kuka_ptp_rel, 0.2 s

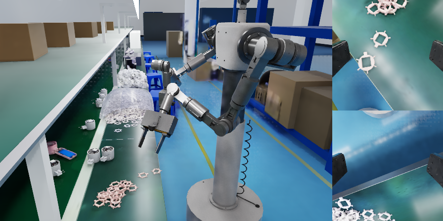R joints 148 -89 -135 -86 46 123 -96, 381 -124 101, 1 0 -100, 44 90 1, 94. L joints -101 -108 137 -94 48 112 -77, 522 281 105, 43 48 -76, 74 -67 0, 94. Torso joints 286. Base. Camera 583 1303 663, -13 -93 -34, -99 14 0

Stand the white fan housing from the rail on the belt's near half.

SET_base({forward 8.9, left -4.4, turn_left -0.01})
